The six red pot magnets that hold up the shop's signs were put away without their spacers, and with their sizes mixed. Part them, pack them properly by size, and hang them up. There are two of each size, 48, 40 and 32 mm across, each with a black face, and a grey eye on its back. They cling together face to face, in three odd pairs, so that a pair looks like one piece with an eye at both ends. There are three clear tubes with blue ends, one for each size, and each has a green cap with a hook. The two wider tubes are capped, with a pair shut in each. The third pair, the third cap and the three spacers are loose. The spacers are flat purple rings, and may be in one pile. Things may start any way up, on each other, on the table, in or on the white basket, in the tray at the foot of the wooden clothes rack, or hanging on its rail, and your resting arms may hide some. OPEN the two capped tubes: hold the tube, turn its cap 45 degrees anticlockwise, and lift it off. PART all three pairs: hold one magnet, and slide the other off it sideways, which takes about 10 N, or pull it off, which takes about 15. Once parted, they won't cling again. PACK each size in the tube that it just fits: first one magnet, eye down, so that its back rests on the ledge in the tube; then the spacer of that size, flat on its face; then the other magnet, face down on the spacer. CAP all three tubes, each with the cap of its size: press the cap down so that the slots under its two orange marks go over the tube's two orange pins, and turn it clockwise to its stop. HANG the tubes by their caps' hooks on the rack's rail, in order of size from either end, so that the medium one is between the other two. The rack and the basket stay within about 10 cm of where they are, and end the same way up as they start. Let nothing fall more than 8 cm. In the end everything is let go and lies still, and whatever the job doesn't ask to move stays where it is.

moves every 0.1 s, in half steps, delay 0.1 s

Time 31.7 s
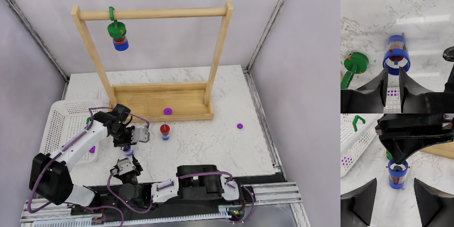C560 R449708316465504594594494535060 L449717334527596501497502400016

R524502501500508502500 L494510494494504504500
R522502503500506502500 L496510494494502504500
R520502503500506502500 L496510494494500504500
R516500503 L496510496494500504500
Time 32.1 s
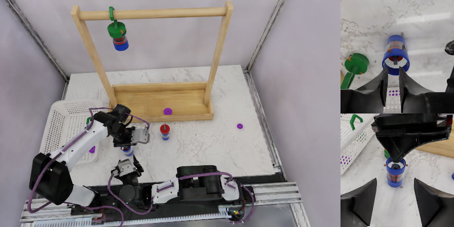C560 R451710316467505594594493533060 L448717333527596500495501400016

R508492502 L496506498
R504490500
R502490500
R500490500 L500496502
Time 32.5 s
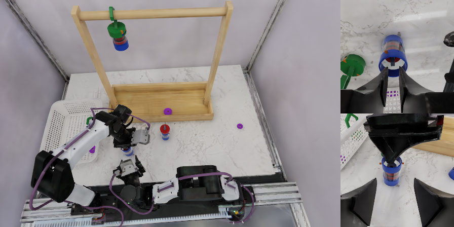C560 R453710316469504595595494531060 L448719332525597497495498400016

R500490500 L500496504
R498490500 L502496504
R498492500 L502496504
R498496500 L502498504
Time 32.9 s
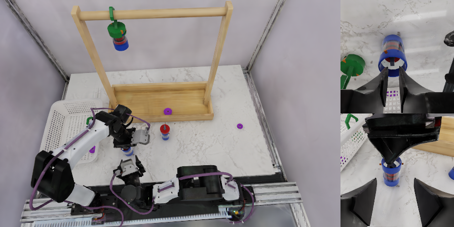C560 R453709316469504595595495531060 L448719332525597497495498400016

L502498504
L500498504
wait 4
L502500504502496500500
L502502506502492500500
L504508508502488498500
L506514508504486498500
L504524508504486500500
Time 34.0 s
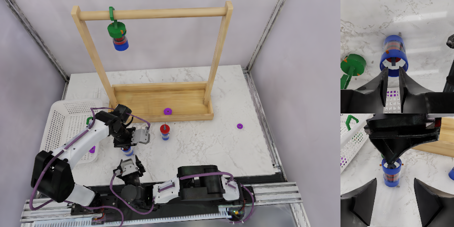C560 R453709316469504595595495531060 L449718333526596499497500400016

L502534502502490500500
L496542496498492502500
L494544492496494504500
L494540492496496504500
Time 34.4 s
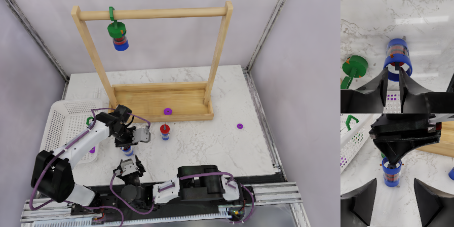C560 R453709316469504595595495531060 L449721334527596501500501400016

L494536492496496504500
L494528494
L496522494
L496522494
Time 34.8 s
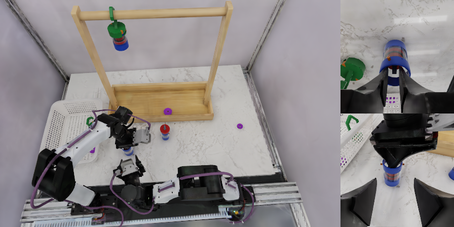C560 R453709316469504595595495531060 L449723334527596500500500400016

L496520494
L494520494
L494518494
L496512496
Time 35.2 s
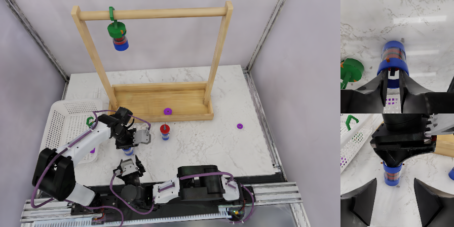C560 R453709316469504595595495531060 L449725333526597499501499400016

L498506498
L500504496
L500504496
L500504496
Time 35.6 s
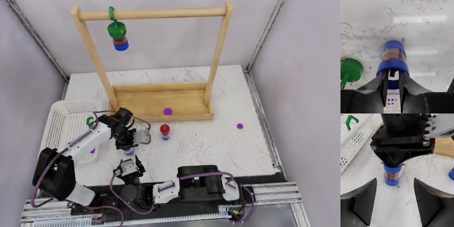C560 R453709316469504595595495531060 L448725334526597500502500400016

L500504496
L500502496
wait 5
L502502498500502500484
L502502498500502500484
L502498498500502500491
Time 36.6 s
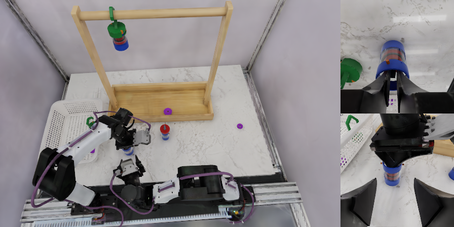C560 R453709316469504595595495531060 L448725333525597500502500400007

L502498500500502500493
L502498500500502500493
L500500500500500500493
hold
hold
hold
L502498498
L502498498498502498493
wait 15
L502496496
L500494496
L500488494498500500493
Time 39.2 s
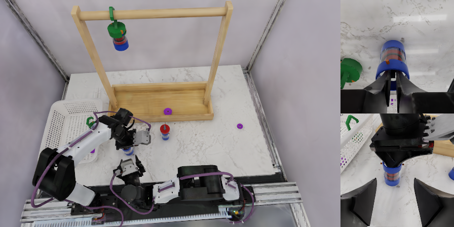C560 R453709316469504595595495531060 L448725333525597500502500400007

L498480492
L498468492496500500493
L500456494
L500442498
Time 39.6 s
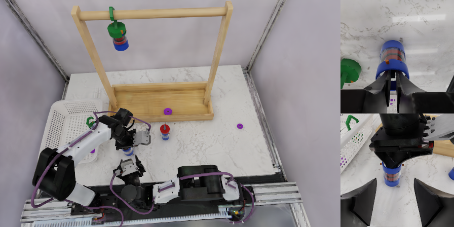C560 R453709316469504595595495531060 L448725332525597497501497400007

L500434502
L498430502502498500493
L498426502
L498426506506486500493
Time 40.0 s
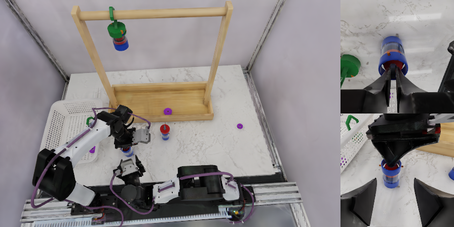C560 R453709316469504595595495531060 L449718332525597495501495400007

L498428506506478500493
L496434508508458500493
L495438512510444501493
L495444514510426503493
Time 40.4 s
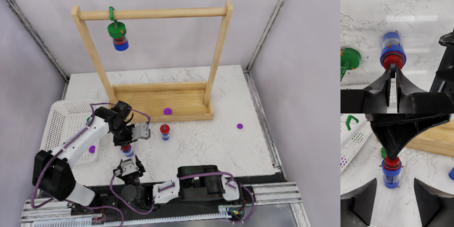C560 R453709316469504595595495531060 L449713332525597496512493401007

L493448516512416503493
L493450518514410503493
L491452519516408505493
L493454524518406505493
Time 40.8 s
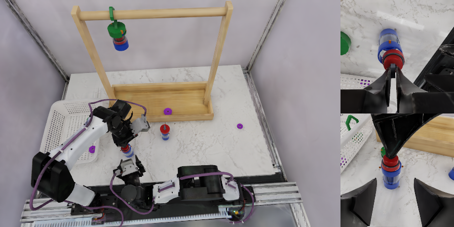C560 R453709316469504595595495531060 L449711331522597502547491412007

L492456526520406505493
L492456526520404505493
L492456526520404505493
L492454526520404503493
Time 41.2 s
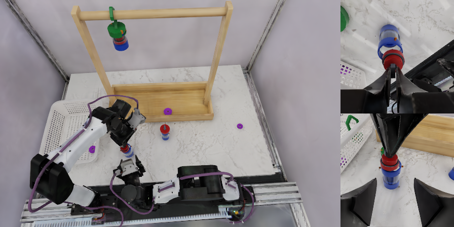C560 R453709316469504595595495531060 L448710331515599509578494437007

L492454526520404503493
L492452526522404503493
L492452526522406505493
R495500518 L491452523520406507493
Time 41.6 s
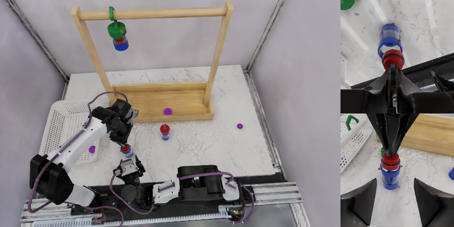C560 R453709316469504595595495531060 L448709332507599513596497473007

R490500533 L489452521520408507493
R487500545 L487456521518416507493
R491504556 L485462519516424507493
R496510540 L485466519516442507493
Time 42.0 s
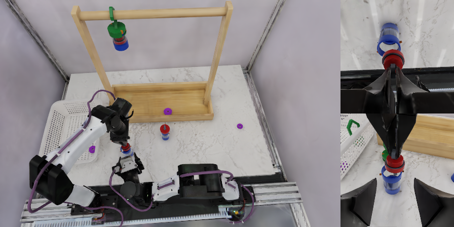C560 R451707321470504595595498530060 L448707333500599516600499509007

R497512520 L487470521516458509493
R496512504 L487474521516472509493
R496510500 L487474521516482509493
R498510500 L489476521516488509493
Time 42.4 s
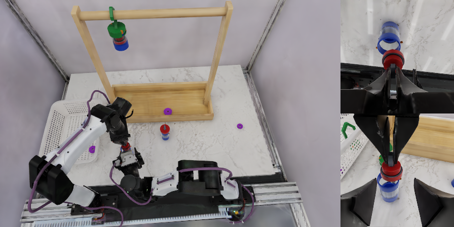C560 R451708325469504595595497531060 L448706333497599516597499523007

R500506500 L489476521516490509493
L489476521516492507493
L489478519514492507493
L487484513510494507493
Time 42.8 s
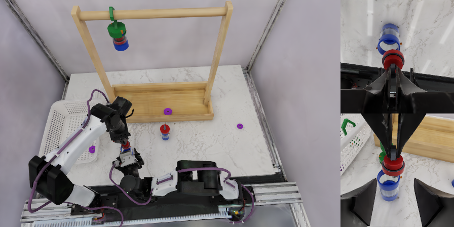C560 R451709325469504595595495531060 L448704335495598519597500526007

L490490507506496504493
L494494502
L498496500
hold
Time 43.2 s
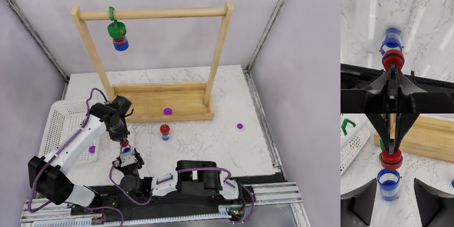C560 R451709325469504595595495531060 L447703336492597521596502528007

hold
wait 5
R494494508
R487488515500498498500
R478486535
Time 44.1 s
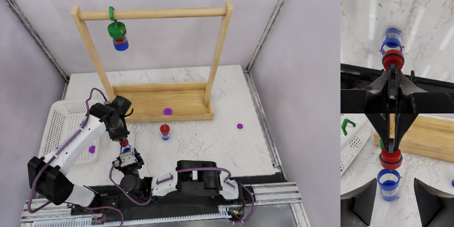C560 R450708325469504595595496531060 L446703336492597522596502528007

R471488550
R472494560
R477504557498500492500
R484508537499500490500
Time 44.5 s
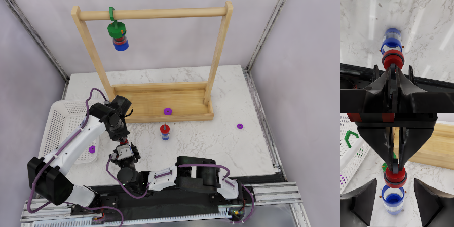C560 R446705333470503595595499530060 L446703336492597522596502528007

R487508521498498492500
R491508510498498494500
R496510506
R498510506
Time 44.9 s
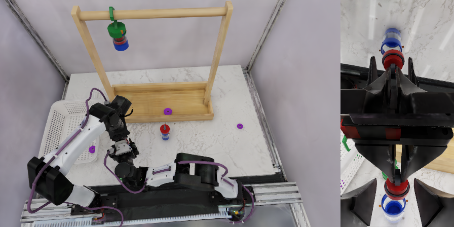C560 R445705335469504595595497531060 L447703336492597522596502528007

R498508506
R500508506
R500506506
R500506504
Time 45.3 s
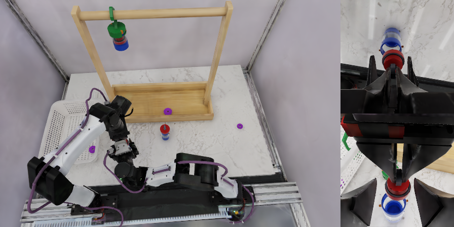C560 R445705335469504595595496531060 L447703336492597521596501528007

R500504504
hold
hold
hold
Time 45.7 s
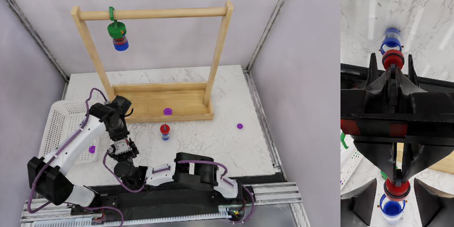C560 R445706336469505595595495531060 L447703336492597521596501528007

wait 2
R500496494
R503492490
R503490490
R505486490
R504488498
R504488506
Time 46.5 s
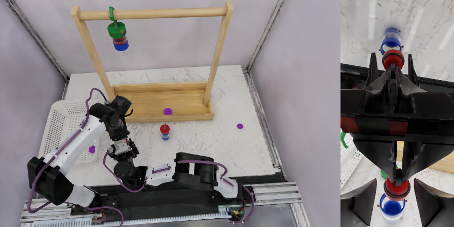C560 R445706336469506595595494531060 L447703336492597521596501528007

R504486506
R502486502
R504486502
R502486500
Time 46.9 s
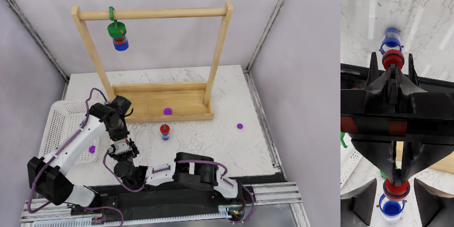C560 R445707336469506595595494531060 L447703336492597521596501528007

R502486500
R502486500
R502486500
R502488500
R502488500
R502488500
R502488500
R502490500
R502496500
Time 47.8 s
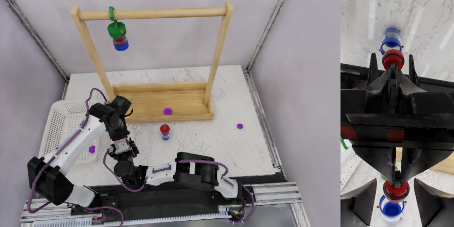C560 R445705336469505595595495531060 L447703336492597521596501528007

hold
R502506500
R502506500
R502506498
R502506498
R502506500
R502506500
R502506500
R502506500
R502506498500500498460
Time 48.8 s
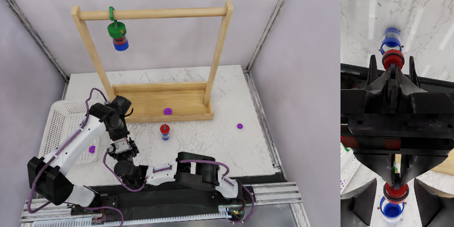C560 R445704336469505595595496531060 L447703336492597521596501528007

R502506498500500498460
R502506500500500498460
R500504498500500498461
R500504498500500498461
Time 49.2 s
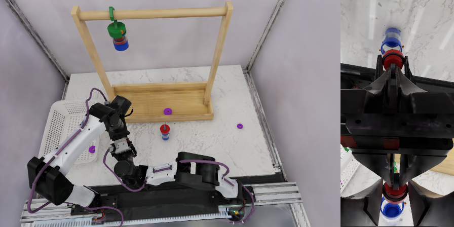C560 R445704336469505595595496531040 L447703336492597521596502527007

R500504498500500500461
R500504498
R500504500
R500504500
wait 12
L496498498
L494494498
L490488495
L488480493
L485470489498502500493
L479458487
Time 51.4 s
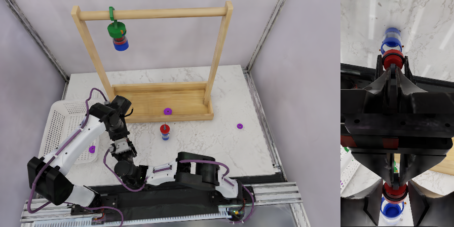C560 R445704336469504595595497531040 L446703336492597521596502527007

R500506498 L475452486
R502512498500500492490 L473446484
R504518498499500488490 L473444482
R506524500499500484490 L473440482
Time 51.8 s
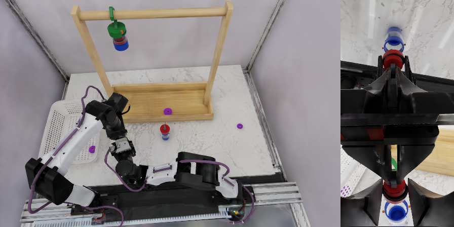C560 R444701336468501595595504532040 L445699336493598521596501528007

R508530500497502480490 L473442482
R510538501497502478490 L473444484
R512546501498502474490 L477450485504502502493
R514556501498504472490 L479456485
